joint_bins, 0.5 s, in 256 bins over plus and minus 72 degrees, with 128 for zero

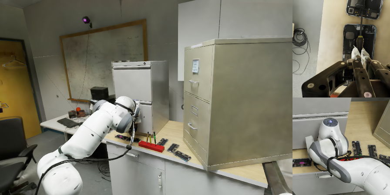R joints -9 52 36 -75 -24 118 105, 704 247 24, -4 14 -99, 98 21 -1, 10. Camera -193 -564 669, 80 56 -23, 57 -82 -4

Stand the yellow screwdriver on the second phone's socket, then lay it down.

127 128 129 127 127 128 128 0
